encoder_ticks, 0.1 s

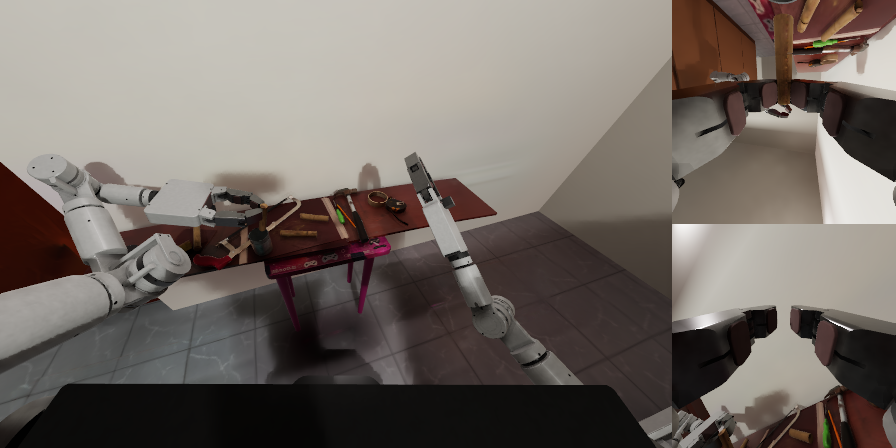R joints 107 -60 -119 -99 64 -20 11, 631 -217 329, 84 29 45, 53 -55 -64, 31. L joints -139 -88 55 -76 -66 127 -115, 569 228 191, 7 -97 -21, 100 6 3, 19. Torso joints 97. Base. Camera 59 0 633, 71 0 -70, 0 -100 0
3268,1361,697,918,2771,1817,2176,31,462,1042,2671,1180,1292,3489,744,19,97,0,0,2048

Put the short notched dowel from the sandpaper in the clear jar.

3268,1361,697,918,2771,1817,2176,33,465,1046,2657,1184,1287,3490,756,18,97,0,0,2050
